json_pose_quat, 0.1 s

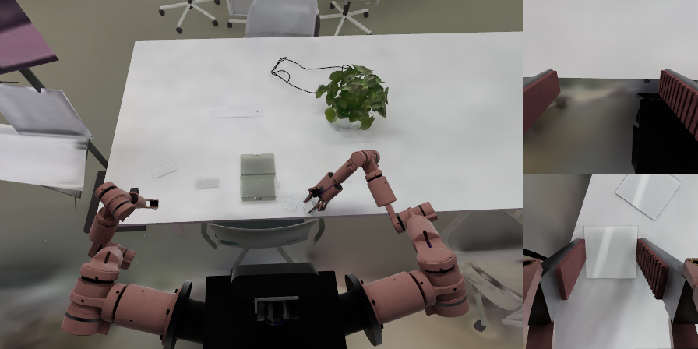R 419 -205 17, -14 42 -90, 95 30 0, 46. L 385 453 140, 27 2 -96, 2 -100 -2, 81. Camera -112 32 1236, 49 -3 -87, -5 -100 1
{"right": {"position": [0.419, -0.205, 0.017], "rotation": [0.185, -0.577, -0.784, -0.134], "gripper": 0.046}, "left": {"position": [0.385, 0.453, 0.140], "rotation": [0.010, -0.991, -0.011, -0.134], "gripper": 0.081}}

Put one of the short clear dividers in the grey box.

{"right": {"position": [0.419, -0.208, 0.016], "rotation": [0.211, -0.575, -0.775, -0.156], "gripper": 0.043}}
